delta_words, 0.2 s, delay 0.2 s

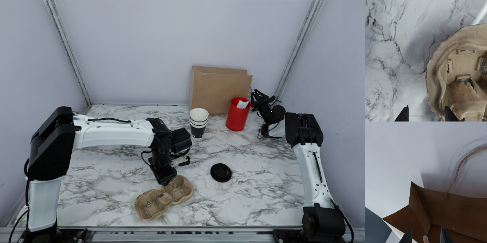R 406 489 840, -31 -41 86, -24 91 35, 30. L -61 588 363, 0 100 0, 51 0 -86, 38. Camera 647, 1 64 77, 100 -2 0

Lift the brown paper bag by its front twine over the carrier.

R close 1 L right 8 up 24 near 44 ccw 1 close 1
